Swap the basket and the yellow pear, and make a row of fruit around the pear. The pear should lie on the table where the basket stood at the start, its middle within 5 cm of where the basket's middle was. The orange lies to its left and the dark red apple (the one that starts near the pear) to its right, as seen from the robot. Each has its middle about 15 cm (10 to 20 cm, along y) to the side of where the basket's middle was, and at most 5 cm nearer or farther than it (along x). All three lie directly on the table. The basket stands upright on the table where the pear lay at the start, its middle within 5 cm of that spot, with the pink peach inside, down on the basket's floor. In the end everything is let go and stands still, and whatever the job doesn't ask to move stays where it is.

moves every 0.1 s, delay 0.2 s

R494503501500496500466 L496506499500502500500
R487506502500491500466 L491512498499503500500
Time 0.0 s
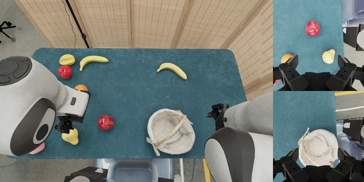C568 R569639266500600503485503401085e551556147 L445644279498600496484496401085e427556165

R478510504500481499467 L481525495498509499500
R470514505499473499481 L470539492497513498500
R464520505498464499495 L458556489494522496500
R462524505498458499500 L451567486492528495500
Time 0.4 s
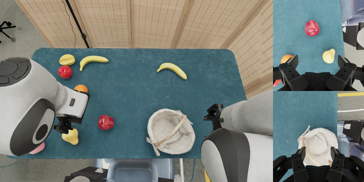C568 R564640267500600503498503400051e553556147 L443647279498600496478496403085e426556166

R464526506497457499500 L448574485491533494500
R466526506497458499500 L448577484491536493500
R471524506497463499500 L452574485492534494500
R474523506497468499500 L456571486492531494500
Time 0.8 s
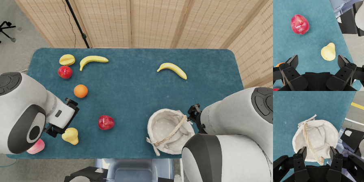C568 R551644269500600503543503410051e557555149 L427667274503599488445492417085e423553174

R480520506497476499500 L464562488493525496500
R485518505498483499500 L470555489494519497500
R492514504498489499500 L479543491496513499500
R497511503498494499500 L486534492497510500500
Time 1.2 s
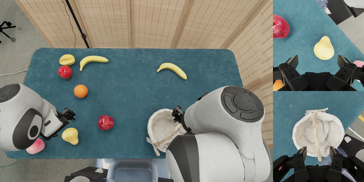C568 R544648270500600502562502422051e559553153 L418682271506598483427492432085e422550186

R501508502498496499500 L492522494498506500500
R502507502499497499500 L495513495498504500500
R502507502 L497508496
R502507502 L498505497
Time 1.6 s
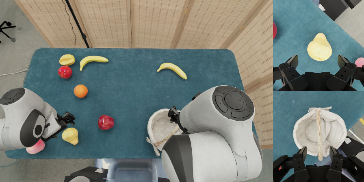C568 R543649270500600502565501424051e560553154 L415689270505598480423491437085e422549195

R502507502 L498505498
R502506501 L498505498
R501504501 L499505498
L499505498
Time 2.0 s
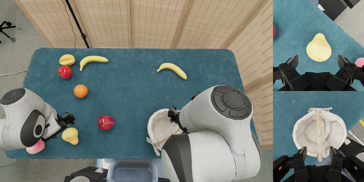C568 R543650271500600501566500425051e560552155 L414690270505598480423491437085e422549196

L500504499
R500498500 L500502499
R500498500
R500498500
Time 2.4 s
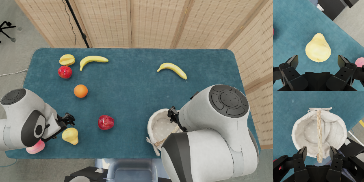C568 R543651271501600500567500425051e560552157 L414691269505598479422491438085e422549197

R500498500
R500498500
R500498500
R500498499
R500498499
R500498499
R500498499
R500498499
R500498499
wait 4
R501507496 L501507499
R501515493500499500500 L501516497
R501524493 L501526494
R500532493 L502535491
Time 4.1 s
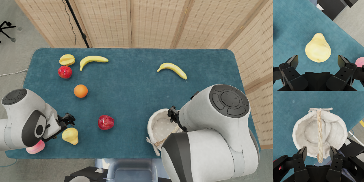C568 R543651271500600501567500425051e560552157 L414692270505598481422492438085e423549198

R500535495 L501535492
R500535497 L501532494
R500532499 L502527496
R500530501 L502524498
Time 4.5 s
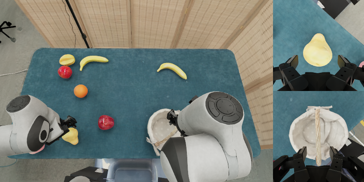C568 R543658269500600502567501426051e560552157 L414699267504598481422492438085e423549204

R499524502 L502522498
R499518503 L502522497
R499514503 L502521496
R499512503 L502520496
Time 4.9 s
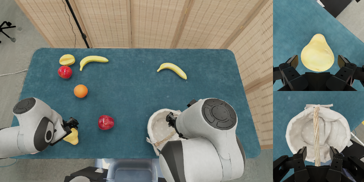C568 R543662268500600502567501426051e560552158 L414703267504598481422491438085e424549210

R500511503 L501516497
R500511503 L501513498
R500511503 L501510499
R500508502 L501508499
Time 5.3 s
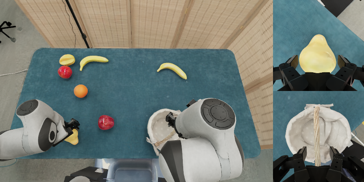C568 R543663269500600502567501426051e560551159 L415706266504598480422491438085e425550214

R500505501499500500460 L501506500
R500501501499500500460 L501505500
R500498501500500500460 L500503500499500500489
R500496501500500500464 L499501500499500500489
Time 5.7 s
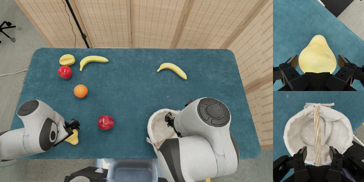C568 R543666269501600500567500426036e559550162 L415707266505598480422492438085e426550215

R500496501500500500478 L499499501500500500460
R500496501500500500490 L499498501500500500460
R500496501500500500493 L499498501500500500460
R500496501500500500493 L499498500499500500460
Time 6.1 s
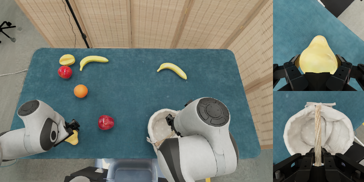C568 R543666269501600500567500426007e559550162 L415707266505598480422491438073e426550215

R500496501500500500493 L499498500499500500460
R500497500 L499498500499500500460
R500498499 L499498500
R500499498 L499498500
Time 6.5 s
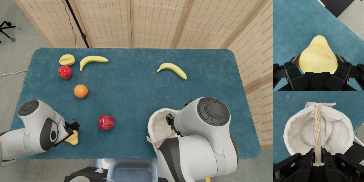C568 R543665270500600501567500426007e559550162 L415707266505598480422492438072e426550215

R500499498
hold
hold
hold
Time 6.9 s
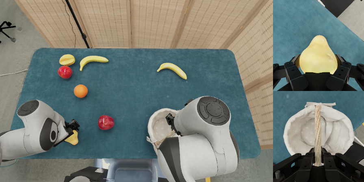C568 R543665269501600500567500426007e559550162 L415707266505598480422492438072e426550215

hold
R500492500 L499490500
R500486500 L499482500
R503472500 L506465500
R506461501 L512449501
R518452503 L533441503
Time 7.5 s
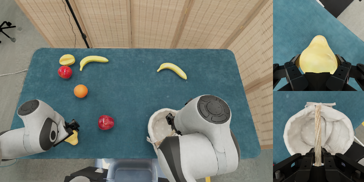C568 R543663270501600499567499426007e559551161 L415706265505598478421490439072e425549211

R529449506502499501493 L551439504503499500490
R549454510 L569450502503499501490
R564461514 L581462499
R577472517501499500493 L591477495
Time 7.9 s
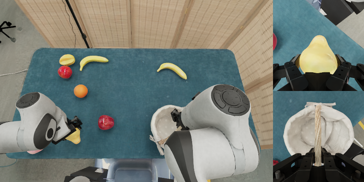C568 R549649271500600499568499427007e561552157 L427691268505598479421491439072e423549198

R582481520 L593488494
R579488521 L591494494
R575494523499499500493 L589496498
R566498524 L589498504
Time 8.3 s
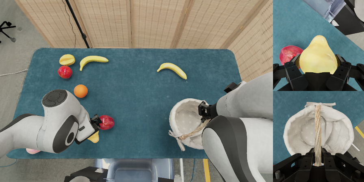C568 R573640275500600502569502427007e562552157 L455686266506598480421492440072e424549192

R559500524 L589500507
R548501522497499499493 L591503509498498502490
R541502520498499499493 L592504509498498502490
R530502516 L594506509498498502490
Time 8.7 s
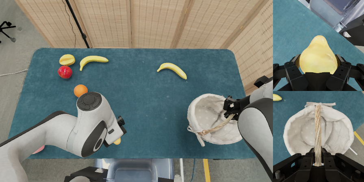C568 R593638280499600502569502428007e563550164 L484684265506598481421494439072e431548200

R523502513 L595506509498498502490
R514502509 L596509509498498502490
R508503507 L597512509498498502490
R504503505 L593521508498498501490
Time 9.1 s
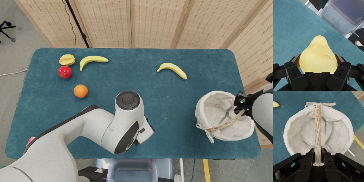C568 R599638282499600502569502428007e563549168 L511685266505598481421493440072e444550211

R503504505 L588528507498498501490
R503504505 L570538507498498501490
R503503505 L554543506498498501490
R503503504 L534540506498498501490
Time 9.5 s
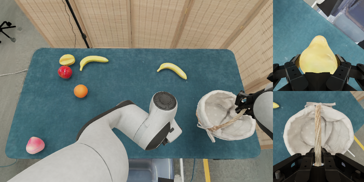C568 R599638283499600502570502428007e563549170 L534692267505598481420492440072e458556221

R503503504 L521534506498498501490
R502502503 L512525505
L509518504
L508512503
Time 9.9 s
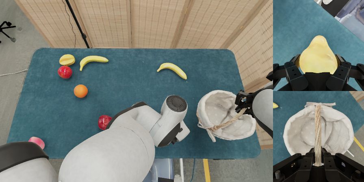C568 R600639284500600500570500428007e563549171 L539704267504598480421491440072e467562228

R498499500 L508509502
R497498500 L508504502
R497499500 L508501502
R498499500 L508499501
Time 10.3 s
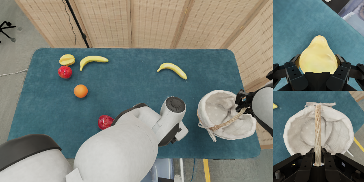C568 R600639284500600500570500428007e563549172 L539707268504598480421490439072e469563230

R498499499 L508499501
R498499499 L508499501
R498499499 L507499501
R498499499 L505500501
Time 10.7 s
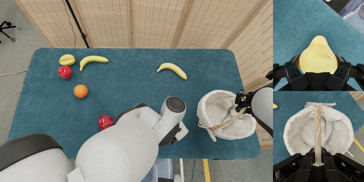C568 R600639284500600500570500429007e563549172 L540707268504598480421491440072e470564231

R498499499 L502500501
R498499499
R498499499 L498499500
R498499499 L498499500
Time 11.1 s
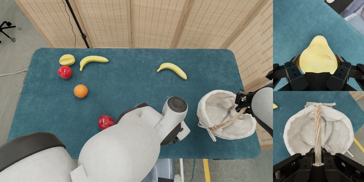C568 R600639284500600500570500428007e563549172 L541707268505598480421491439072e470564231

R499499499 L498499499
L499499498
L499499498
L499499498
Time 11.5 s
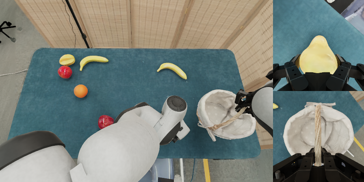C568 R600638284500600501570501428007e563549172 L541707268505598479422491439072e470564232

R499501498
R499501498
R499502498
R499502498
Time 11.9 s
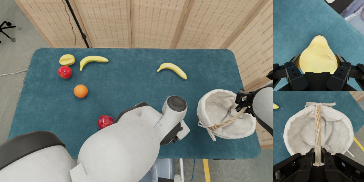C568 R600638284500600501570501428007e563549171 L541707268505598479422491439072e470564231

R499502498
hold
hold
hold
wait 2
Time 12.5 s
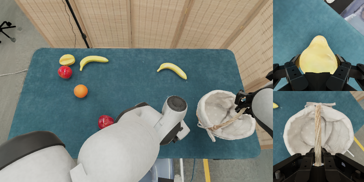C568 R600638283500600501570501428007e563549171 L541707268504598479422490439072e470564231

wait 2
L499499500501500500514
L499499500501500500513
L499499500501500500513
L499499500501500500507
hold
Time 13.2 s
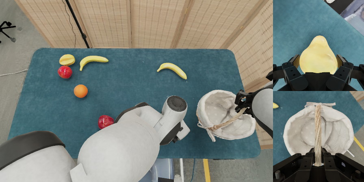C568 R600638284500600501570501428007e563549171 L541707268504598479422490439085e470564231

hold
hold
hold
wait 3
L500493503
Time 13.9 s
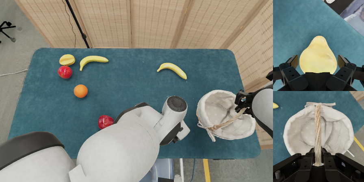C568 R600638284500600501570501428007e563549171 L541707268504598479422491439085e470564231

L499485505
L498470508
L496458509
L487454513
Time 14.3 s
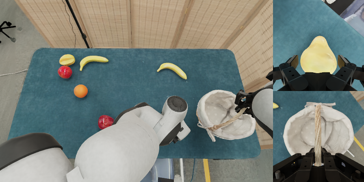C568 R600638284500600501570501428007e563549171 L541703269506598480422492438085e467562229

L480454517
L459463525501501502500
L441472532
L424482537502502502500
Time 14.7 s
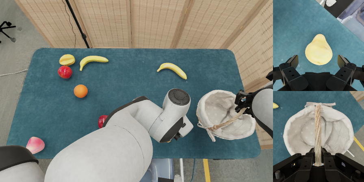C568 R600638284500600501570501428007e563549171 L538691272506598481422492437085e462558225

L414488539502503501500
L410493538503503501500
L411496536503504502500
L413497535504504502500
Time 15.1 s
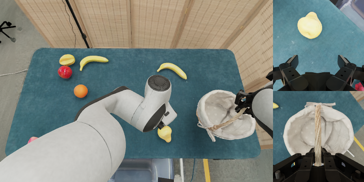C568 R600638284500600501570501428007e563549171 L516686285505599484423493437085e452554222

L416498536505504501500
L417499537505504501500
L416499538505504501500
L416499538505504501500
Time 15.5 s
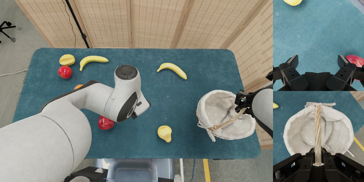C568 R600638284500600501570501428007e563549171 L491686295503599487422494437085e445552221

L416499539505504501500
L416499539505504501500
L416500539505504502500
L416501540505504502500
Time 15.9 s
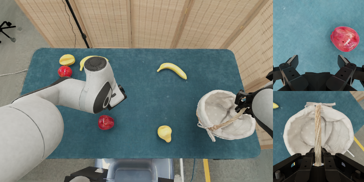C568 R600638284500600501570501428007e563549171 L466686307502600492422497438085e439551221

L416503541504504502500
L420507542503504502500
L422511544503504503500
L434517542502504503500
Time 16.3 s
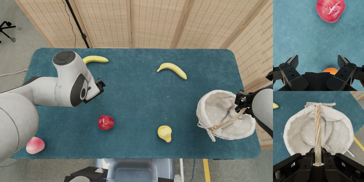C568 R600638284500600501570501428007e563549171 L442684315502600498421500439085e435552224

L444523539501503503500
L462526531499503502500
L476527525
L487522520
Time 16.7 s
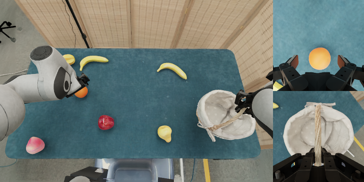C568 R600638284500600501570501428007e563549171 L423688324500600500420500440085e434554230

L493516516
L495511514
L496507513
L496506512
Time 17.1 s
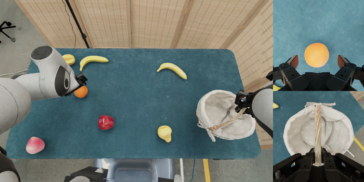C568 R600638284500600501570501428007e563549171 L422691325499600500420499440085e434555234

L496506512
L496507510
L496507508
L498505504
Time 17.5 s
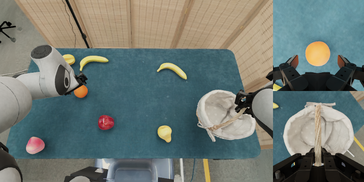C568 R600638284500600501570501428007e563549171 L421691327499600500419500441085e435556236

L500502501
hold
L502497498
L501496497
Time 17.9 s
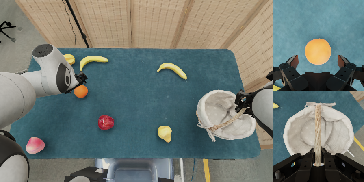C568 R600638284500600501570501428007e563549171 L421693329499600499419499442085e435558238

L501496497
L501496497
L501496497
L500496498
L500496498
L500497498
L500498498
L500500498
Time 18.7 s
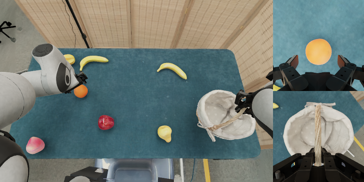C568 R600638284500600501570501428007e563549171 L421692329499600499419499442085e435557238

L499501497
L499502497
L499502497
L500501498
hold
